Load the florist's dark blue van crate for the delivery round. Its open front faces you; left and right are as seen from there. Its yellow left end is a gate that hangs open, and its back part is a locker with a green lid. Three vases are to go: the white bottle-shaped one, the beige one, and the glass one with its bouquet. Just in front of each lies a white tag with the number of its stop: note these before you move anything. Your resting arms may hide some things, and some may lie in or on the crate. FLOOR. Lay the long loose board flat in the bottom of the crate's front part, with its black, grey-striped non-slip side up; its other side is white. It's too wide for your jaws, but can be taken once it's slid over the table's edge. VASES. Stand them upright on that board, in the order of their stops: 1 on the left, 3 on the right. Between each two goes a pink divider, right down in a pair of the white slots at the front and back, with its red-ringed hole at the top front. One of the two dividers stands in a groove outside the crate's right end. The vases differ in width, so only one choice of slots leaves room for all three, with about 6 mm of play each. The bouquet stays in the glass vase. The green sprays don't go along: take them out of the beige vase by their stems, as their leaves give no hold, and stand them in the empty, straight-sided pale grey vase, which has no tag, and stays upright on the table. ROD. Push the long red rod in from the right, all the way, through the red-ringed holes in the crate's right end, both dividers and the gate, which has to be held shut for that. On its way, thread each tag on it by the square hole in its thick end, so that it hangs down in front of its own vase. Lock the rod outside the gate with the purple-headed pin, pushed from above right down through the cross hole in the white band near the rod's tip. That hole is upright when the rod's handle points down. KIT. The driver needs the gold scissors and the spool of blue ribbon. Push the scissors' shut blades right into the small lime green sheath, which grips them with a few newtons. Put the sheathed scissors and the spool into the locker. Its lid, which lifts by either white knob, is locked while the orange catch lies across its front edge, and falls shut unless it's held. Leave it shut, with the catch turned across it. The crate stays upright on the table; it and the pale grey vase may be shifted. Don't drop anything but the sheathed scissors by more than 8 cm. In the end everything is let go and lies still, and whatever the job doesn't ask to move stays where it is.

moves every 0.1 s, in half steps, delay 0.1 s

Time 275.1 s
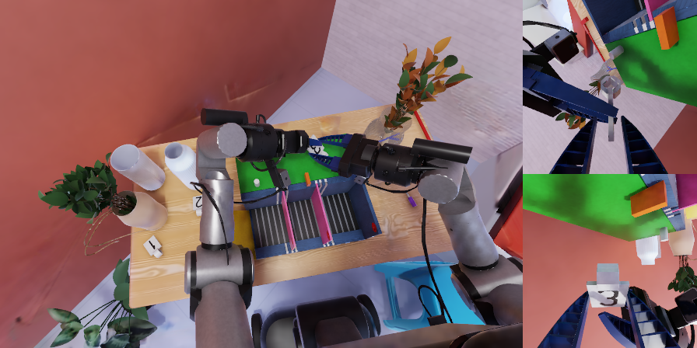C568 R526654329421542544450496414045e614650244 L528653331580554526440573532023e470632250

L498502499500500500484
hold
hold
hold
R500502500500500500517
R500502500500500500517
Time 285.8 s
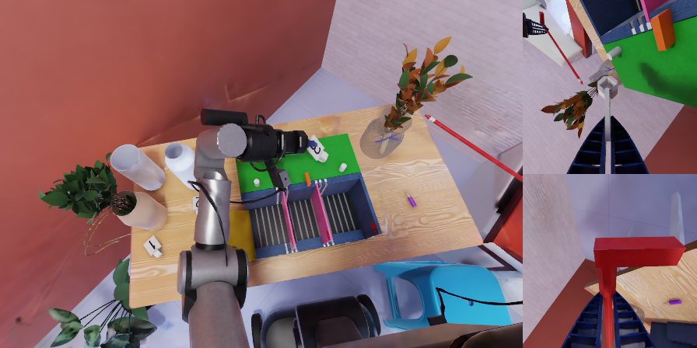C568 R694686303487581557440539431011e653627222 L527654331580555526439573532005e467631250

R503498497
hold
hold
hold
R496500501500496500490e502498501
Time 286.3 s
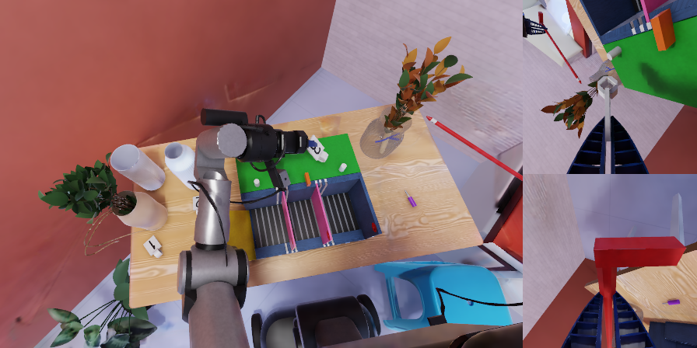C568 R694685303487581557440540430011e654626222 L527654331580555526439573532005e467631250

R482504505501486498490e503494503
R466508508500472494490e506488506
R456514507500462492490e510484509
R453516502503454490490e512478514
R454520494503452490490e512476514
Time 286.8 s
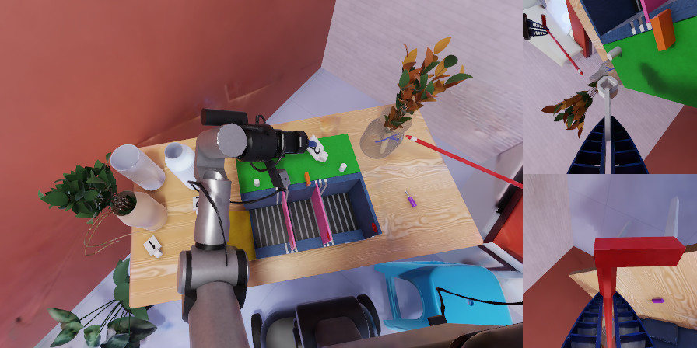C568 R688686305479580556456543421011e655624223 L527654331580555526439573532005e467631250

R457520489503454490490e512474514
R465518483505454491490e512474514
R476516476505458489490e510474514
R486512477505466491490e510478509
R494512477503472490490e508480509
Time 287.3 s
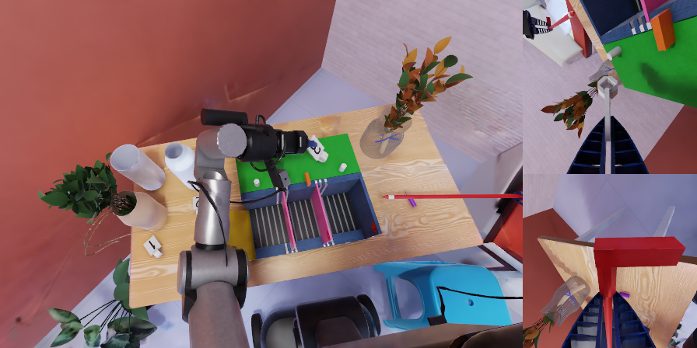C568 R677690302463579548501552415011e658618227 L527654331580555526439573532005e467631250

R500508481502480492490e506484506
R501504490502490494490e504492501
R504504493e503496499
hold
hold
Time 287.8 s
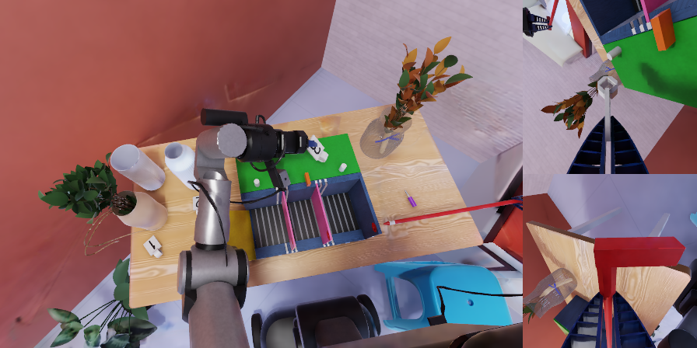C568 R676691299461580545514553416011e659615227 L527654331580555526439573532005e468631250

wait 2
L515510484505510506496e502502501
L554538439517536518496e506512494
L596570379531568528496e509526484
L617590327537590528496e513534477
L613592298535598521496e513538473
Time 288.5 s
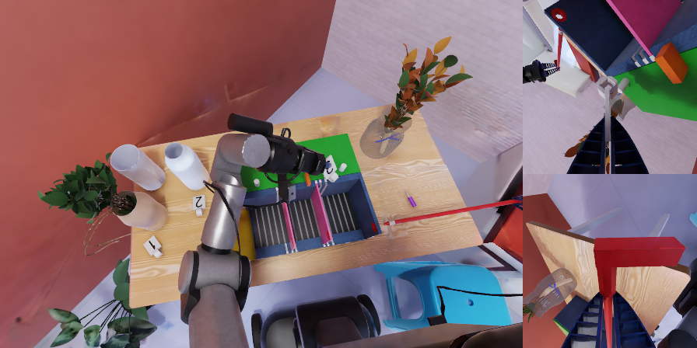C568 R676691299461581545514553416011e659615227 L541663314577563509447555564005e468634248

L589578308526586512496e512532474
L552548367515556505496e508522481
L520520443506522502496e502510492
L504504487
hold
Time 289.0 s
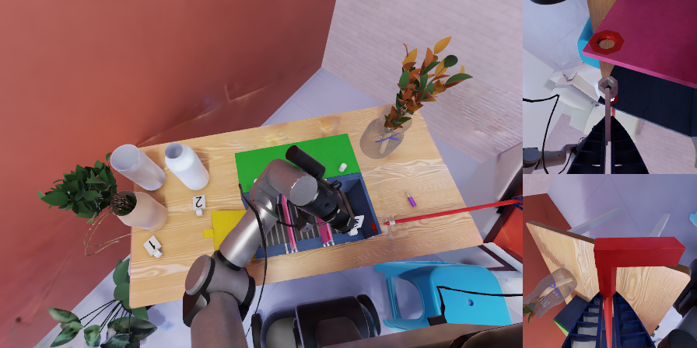C568 R676691299461581545514553416011e659615227 L556676282569570482484539591005e470640243

hold
hold
R494500498 L503506499
R489500496502498501490 L504514499
R485500495 L505518497
R487500496 L505518497497500501496
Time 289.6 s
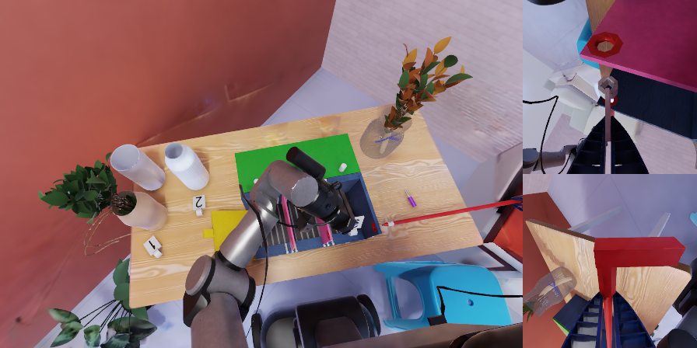C568 R675691299461580545514553417011e659615225 L557678282569570482484538591005e471640243

R480500496502500501490 L503510499
R474500496504500501490
R476500495 Le490490505
R477500493 Le487490507
R475498494504500501490
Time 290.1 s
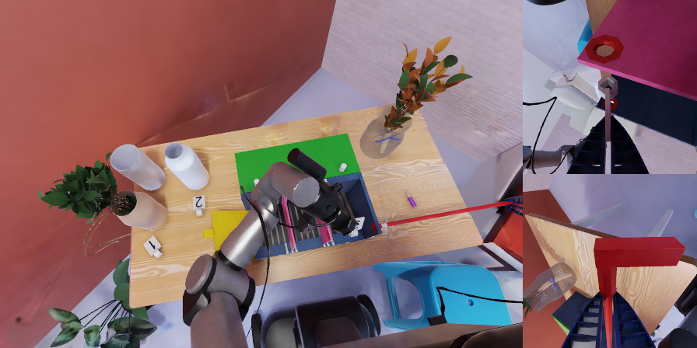C568 R670691298460579546514555418011e659616219 L558679282569570481484539591005e471640243

R473500494
R478500495
R476498495504500501490
R475500494
R473500494502500501490
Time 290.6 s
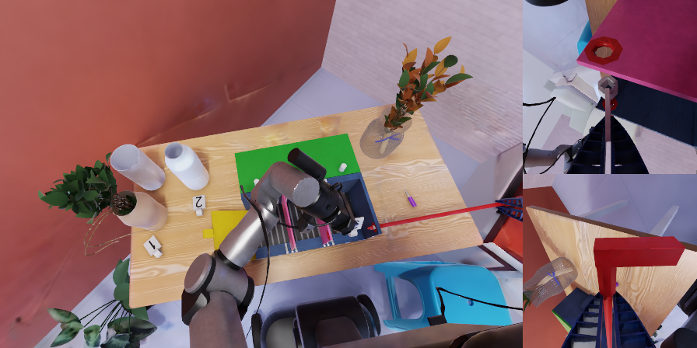C568 R664691297460578548514557419011e659617212 L557679282569570481484539591005e470639244

R478498497
R476500495504500499490
R475500494 Le491492503
R473500494 Le490492505
R478498497504500501490
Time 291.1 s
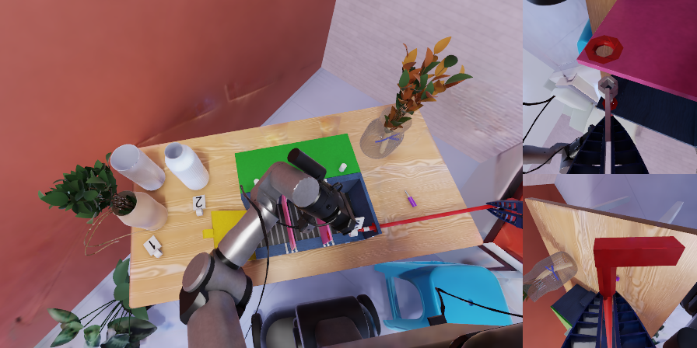C568 R657691295459577550513559420012e657618205 L557679282569570481484539591005e469638244

R476500495
R475500494504500499490
R472498496
R478498495
R478500495502500501490
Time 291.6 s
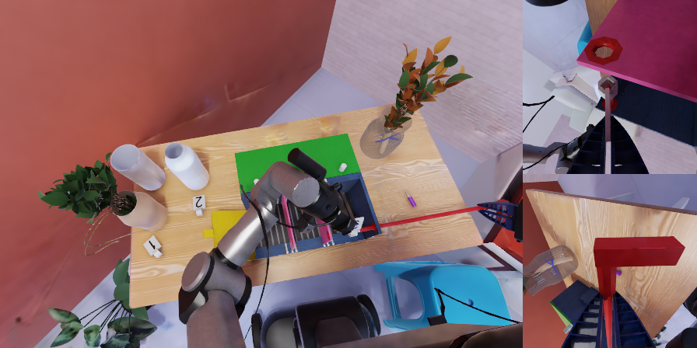C568 R649691294459575552513561422011e656619200 L557679282569570481484539591005e469638244

R475500494504500501490
R471500493
R476500495
R476500495502500501490
R472502496504500501490
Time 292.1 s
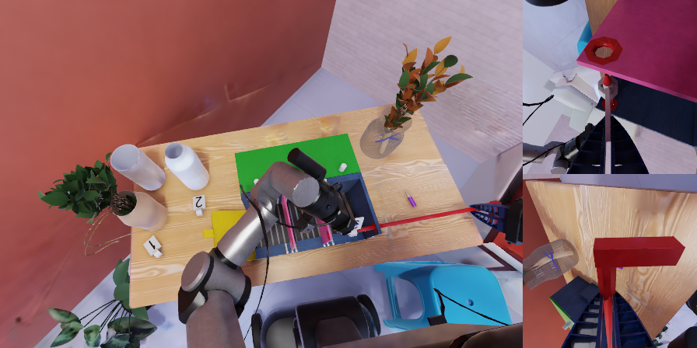C568 R643690293459574553513562423011e654619196 L557679282569570481484539591005e469638245

R470502495
R475500494502500501490
R475500494
R473502494504500501490
R473500494
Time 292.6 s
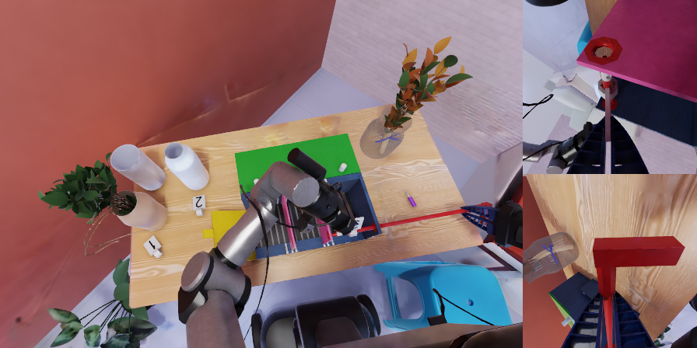C568 R637690292459573554513564424012e652620193 L557679282569570481484539591005e469638245

R476500495 Le492492504
R478500495503500499490 Le492492504
R480502496
R480502496
R482500497502498501490
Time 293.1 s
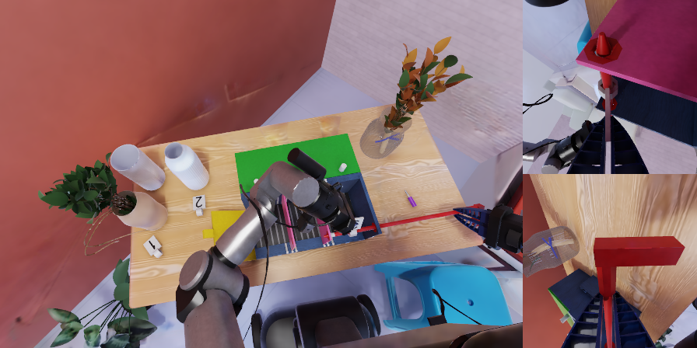C568 R631690291459572556513566426012e650621189 L557679282568570481484539591005e468637245

R484500497
R484500497502500501490
R488500498
R489500496
R490500497
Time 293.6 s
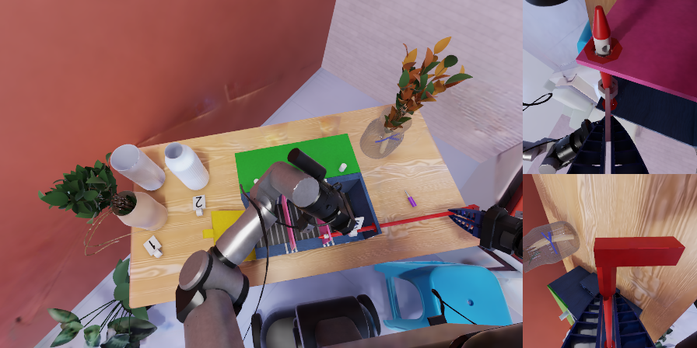C568 R627690291458571557513567427012e649621188 L557679282569570481484539591005e468637245

R490500499502500501490
R490500499
R488500498
R489500496
R490500497
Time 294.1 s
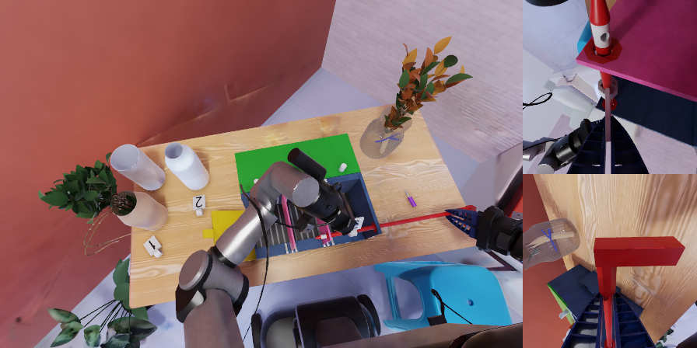C568 R625690290458570558513567427012e649622187 L557679282569570481484539591005e468637245

R490500499502500501490
R488500498
R488500498
R490500499
R494500498
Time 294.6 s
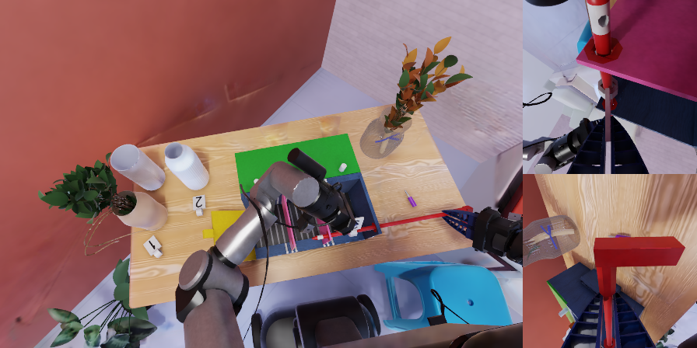C568 R623690290458570558513568428012e648622186 L557679282569570481484539591005e468637245

hold
hold
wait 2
L500500500500500500540
L500500500500500500540
L500500500500500500540
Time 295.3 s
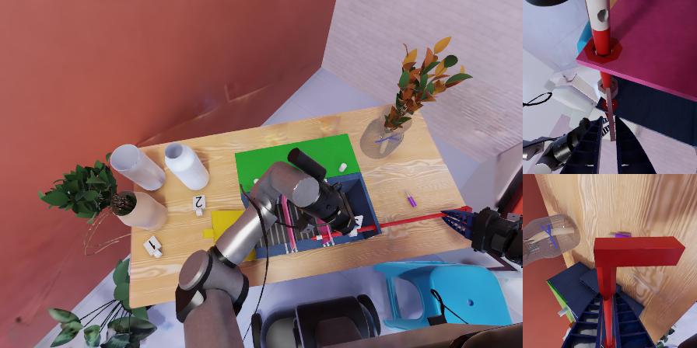C568 R622690289458570558513568428012e648622185 L557679282569570481484539591025e468637245

L500500500500500500527
L500500500500500500513
hold
hold
hold
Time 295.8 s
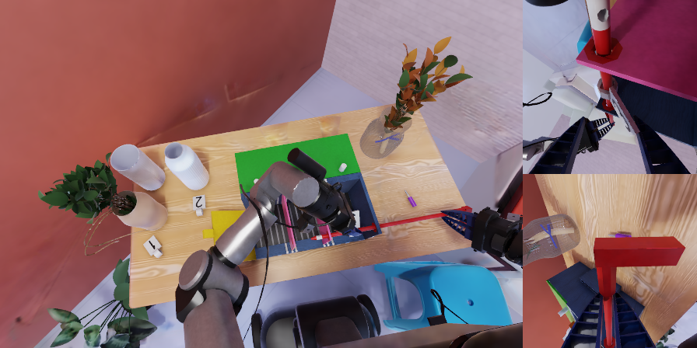C568 R622690289458570558513568428011e648622185 L557679282569570481484539591061e468637245

hold
L493492502
L484484503
L481478507
L481476507
L481476507
L479476506
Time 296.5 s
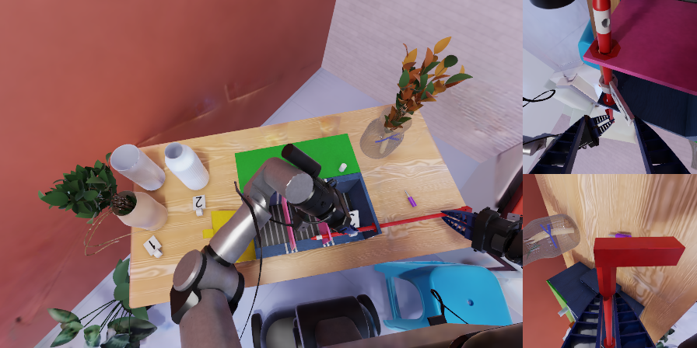C568 R622690289458570558513568428011e648622185 L553675283568570481484540590061e465635246

L489486503
L497494501
hold
hold
hold
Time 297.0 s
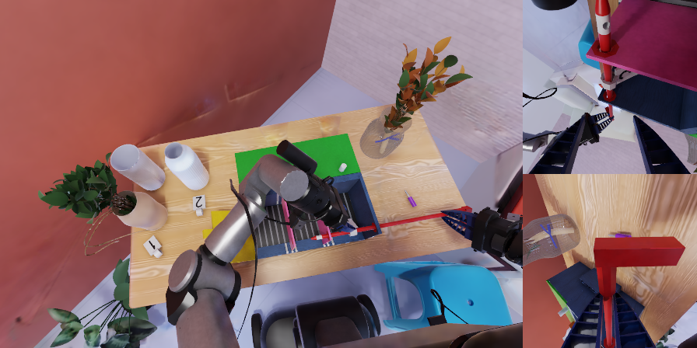C568 R622690289458570558513568428011e648622185 L551673284569570482484539591061e464634246

hold
hold
hold
hold
hold
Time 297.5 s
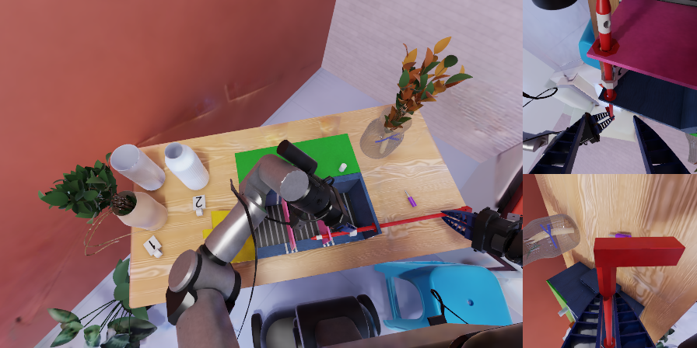C568 R622690289458570558513568428011e648622185 L551673283569570481484539591061e464634246

hold
hold
hold
hold
hold
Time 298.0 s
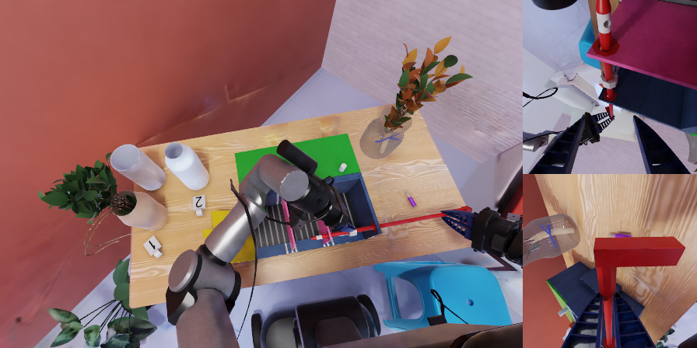C568 R622690289458570558513568428011e648622185 L551673283569570481484539591061e463634246

hold
L470504522500490506500e486494498
L389512574500466521500e452474493
L287508627501438538500e414450486
L214486646503418545500e394428476
L195454627505414544500e397420466
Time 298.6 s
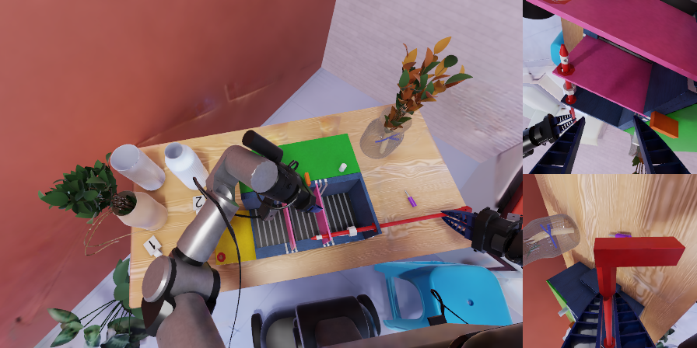C568 R622690289458570558513568428011e648622185 L528675297560580497457536583061e454629244

L228438587506426535500e418426466
L324446546506452521500e449450474
L430476516504482508500e481480488
L489498503
hold
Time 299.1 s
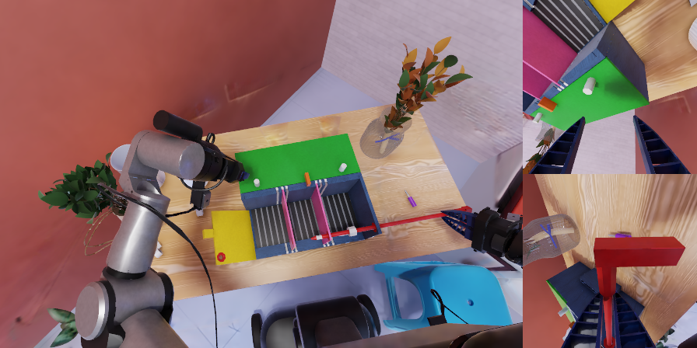C568 R622690289458570558513568428011e648622185 L474663317532591525414516549061e437614238

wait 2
L483524507498490499500e501508496
L437580520497468503500e500526485
L378650516493444508500e501546471
L334698488491434514500e502558459
L319708450489436522500e505560456
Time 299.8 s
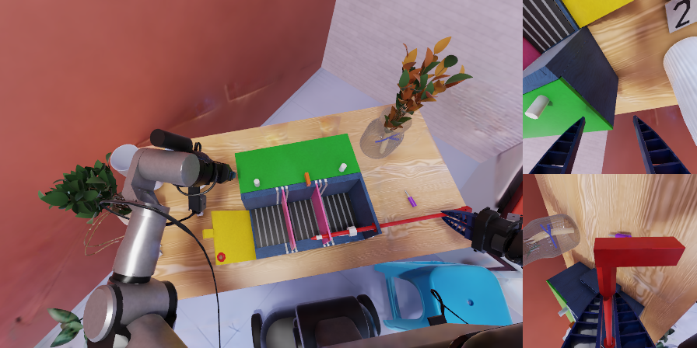C568 R622690289458570558513568428011e648622185 L456684321519593532403513522061e437620234

L343676426489450522500e506550460
L402612438493472515500e504530472
L461546471496490507500e501512490
L494508494
hold
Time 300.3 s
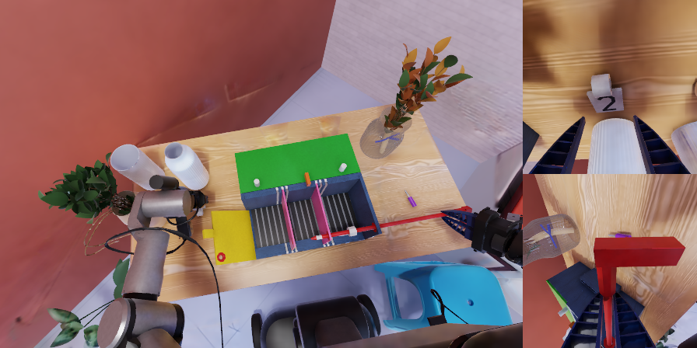C568 R622690289458570558513568428011e648622185 L428714310497596529400500491061e438629227

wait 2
L502512501
L501524503
L504528501
L502516501
L500514500
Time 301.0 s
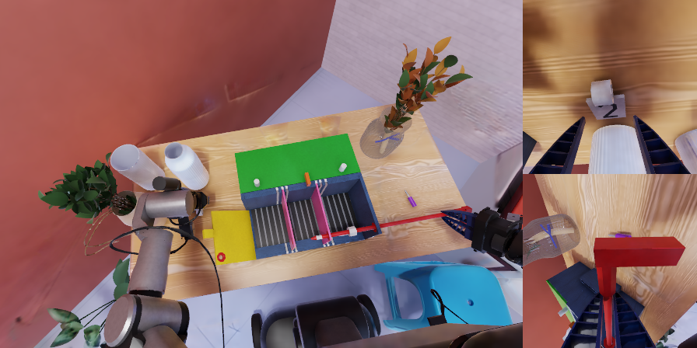C568 R622690289458570558513568428011e648622185 L429718310497596529400500491061e440630228

L499518502
L500522500
L502518501
L500512500
L501506503500498500460
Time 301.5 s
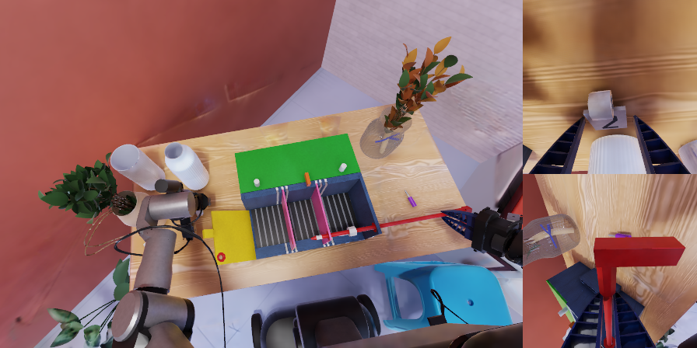C568 R622690289458570558513568428011e648622185 L429723310497596529400500491061e442632229

L502502501500498500460
L502500501500500500460
L500500500500502500460
L500500500500500500460
L500500500500500500460
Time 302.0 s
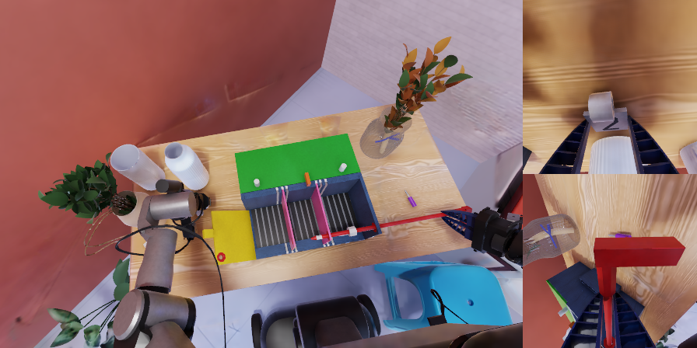C568 R622690289458570558513568428011e648622185 L429723310497596529400500491046e442632230

L500488500
L500476500
L499476502
L500476500
L500474500
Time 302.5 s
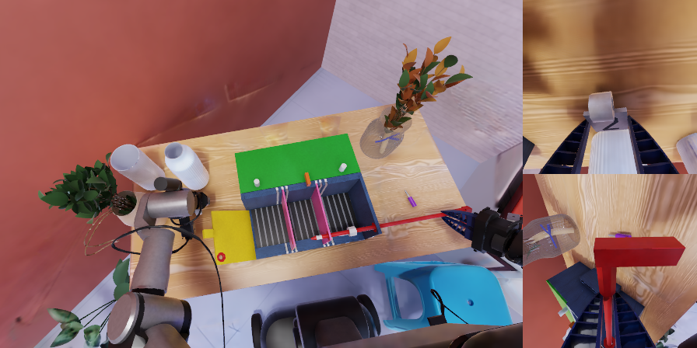C568 R622690289458570558513568428011e648622185 L429719310497596529400500491046e440631229

L499476502
L502488501
hold
hold
hold
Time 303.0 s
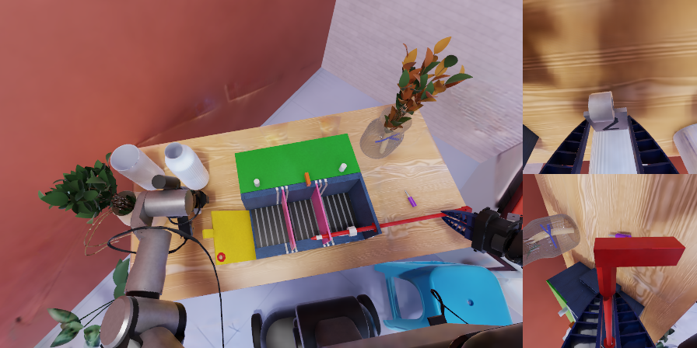C568 R622690289458570558513568428011e648622185 L429716310497596529400500491046e439629228

hold
L513488506501502496490e497498501
L551454518502514488490e496492505
L597404530502530480490e493482510
L630356534506544475490e491474514
L643326517510558474490e490470514
L639312491513568479490e488468513
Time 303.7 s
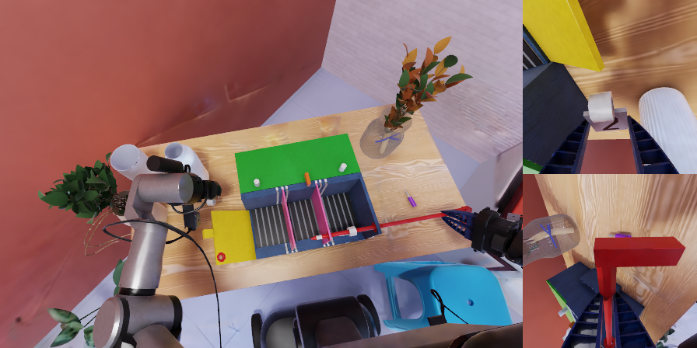C568 R622690289458570558513568428011e648622185 L451694314520594528403516518046e437626229

L618320463514572488490e490468512
L590344446514566494490e491472510
L561384444513554500490e492478506
L532432464510534501490e495486503
L510474486504512501490e499496502
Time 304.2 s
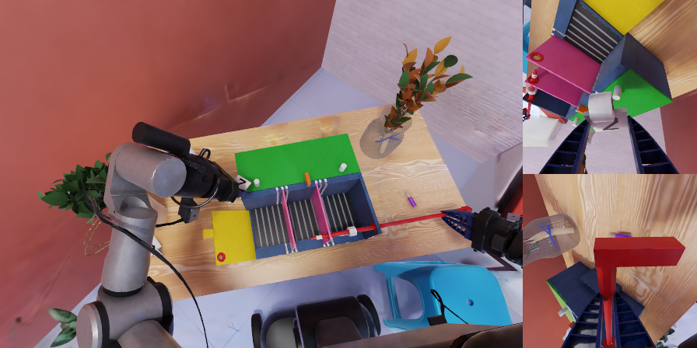C568 R622690289458570558513568428011e648622185 L476657303541589519428519567046e435619232

L501494498
hold
hold
hold
L508502500502506501490e501502503
L524508497505518504490e506502508
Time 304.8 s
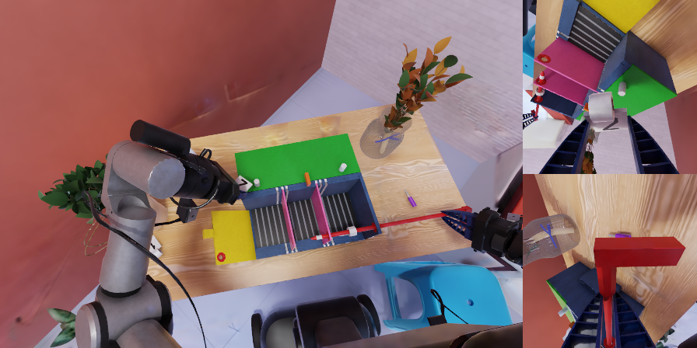C568 R622690289458570558513568428011e648622185 L477654301541589518431518571046e435618232

L547518491508534509490e512502516
L568528483510548514490e518500524
L583534475511562518490e524500530
L593540464512576521490e531498537
L600544454515586519490e532498539
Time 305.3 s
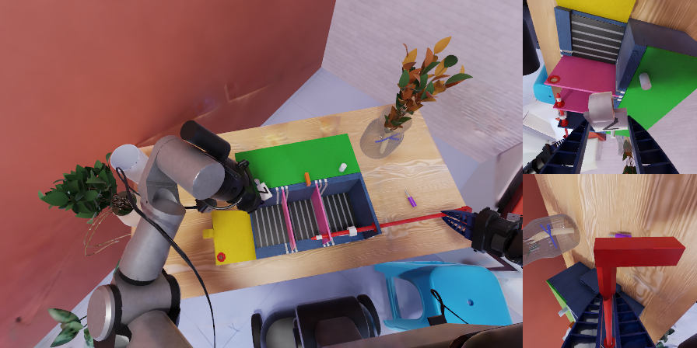C568 R622690289458570558513568428011e648622185 L492660297536593509467504594046e439619237

L599548443517592520490e534496538
L593552430515598519490e538494539
L581552420513602519490e540492540
L566552416511600518490e539490537
L552552414509598518490e539488535
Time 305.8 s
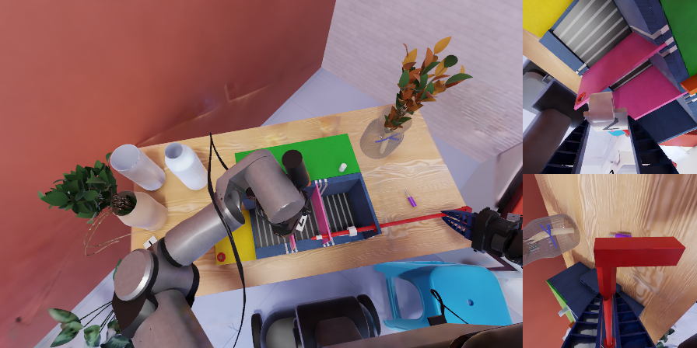C568 R622690289458570558513568428011e648622185 L516673280522598496553492584046e448617247

L537548413505592516490e537488530
L521542419504584514490e534488525
L507538429501574511490e527490521
L499532441499560510490e524490516
L497522457500542508490e519492512
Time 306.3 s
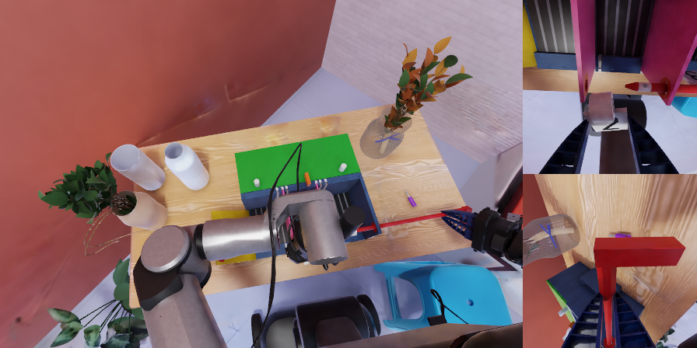C568 R622690289458570558513568428011e648622185 L522684260504599490598499522046e457615254

L498512474499524504490e510496507
L499504491499510502490e505498504
hold
hold
hold
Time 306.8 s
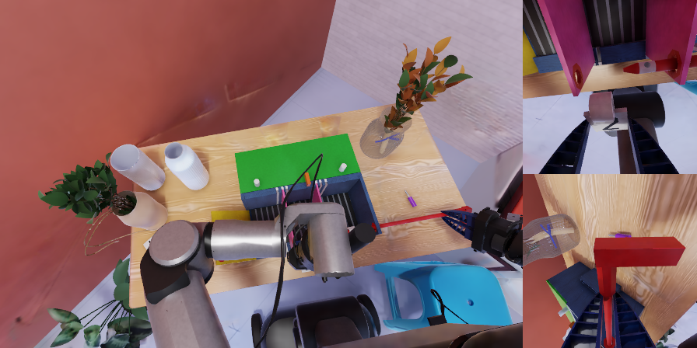C568 R622690289458570558513568428011e648622185 L522687255499599490600502507046e459614256

hold
L502510507
L503518516
L502516513
L502516513
L503520518500498500490e505492506
L502518513e505488506
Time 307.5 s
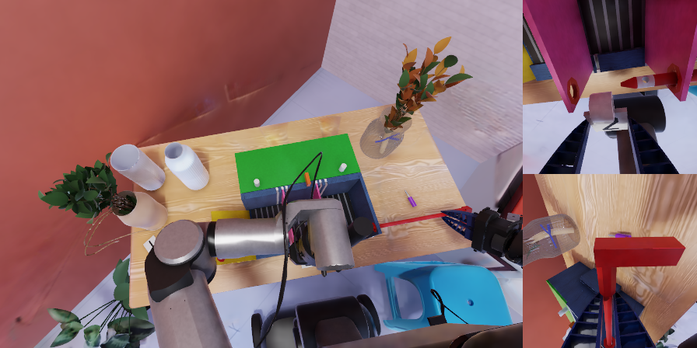C568 R622690289458570558513568428011e648622185 L523690259499599490600501506046e460615256

L500514513
L504514514
L503510511
L509504505
L514502502
